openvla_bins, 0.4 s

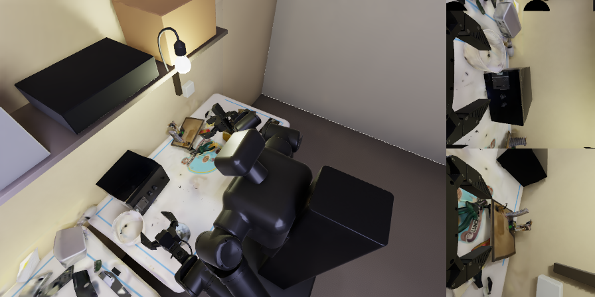R -123 -110 1307, -78 20 59, 26 -75 60, 108. L -326 326 992, -74 -32 60, 64 -63 45, 108. Camera 1123, 0 -60 -80

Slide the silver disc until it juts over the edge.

128 128 128 128 128 128 255 135 131 133 111 145 140 255
